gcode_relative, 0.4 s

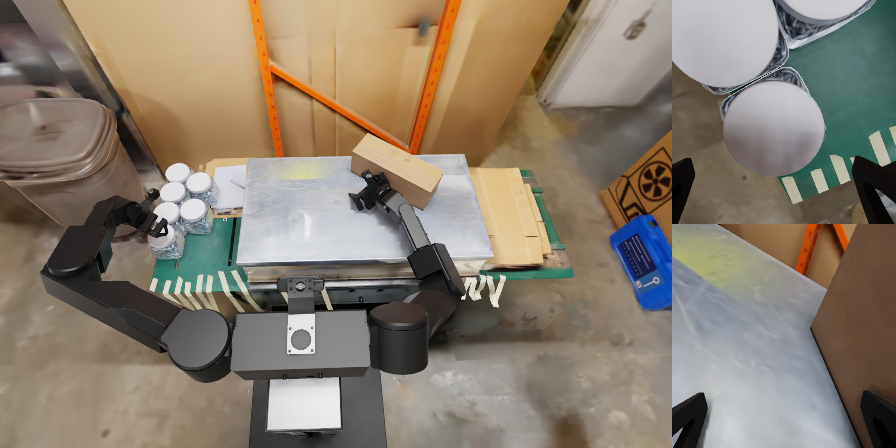R 606 -188 198, 74 49 -47, 62 -77 18, 98. L 475 531 169, 17 -9 -98, -44 -90 1, 100. Camera -185 -48 1254, 52 -3 -86, -4 -100 2

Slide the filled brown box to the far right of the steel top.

T1 G91 G1 X21.6 Y-23.7 Z0.0 A-0.5 B0.0 C0.2 S100.0
